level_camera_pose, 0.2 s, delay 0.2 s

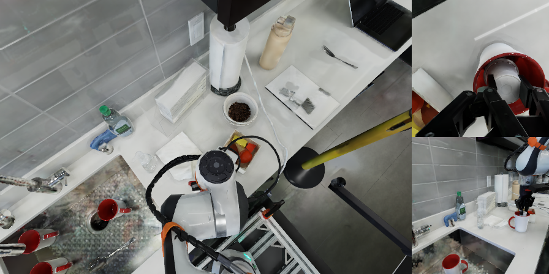R 24 730 78, 1 100 0, -97 1 -24, 31. Camera 849, 0 94 33, 100 0 0
R506683270501600500403501476031

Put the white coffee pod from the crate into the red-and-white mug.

R505688270501600500403501476000
